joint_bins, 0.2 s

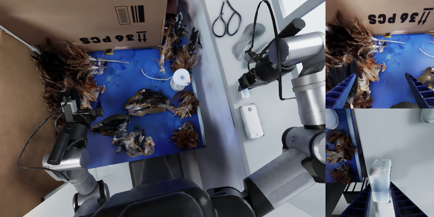R joints -85 -87 70 -67 -102 102 -87, 345 -475 263, -13 0 -99, -1 -100 0, 38. L joints -8 8 8 -139 16 83 93, 439 213 194, 81 -15 -56, -16 -99 2, 103. Camera 283 -43 919, 7 -10 -99, -20 -98 8

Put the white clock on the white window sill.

114 127 154 129 118 118 125 0 128 128 128 128 128 128 128 255
